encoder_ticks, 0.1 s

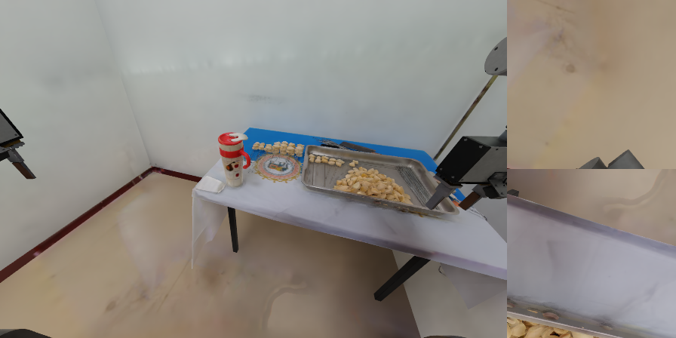R joints 72 109 -98 -102 24 -63 -14, 410 -462 252, 1 2 -100, -1 100 2, 74. L joints -12 52 -54 -99 -124 146 5, 415 539 304, -2 -1 -100, -100 0 2, 74. Torso joints 474. Base. Head 0 36. Camera 129 1 556, 81 0 -59, 0 -100 0
2870,3284,931,889,2322,1326,1891,74,1913,2635,1432,924,636,3706,2106,74,474,0,0,2048,2048,2452

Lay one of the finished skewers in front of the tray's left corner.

2870,3284,931,889,2322,1326,1891,74,1913,2635,1432,924,636,3706,2106,74,474,7,8,2055,2048,2452
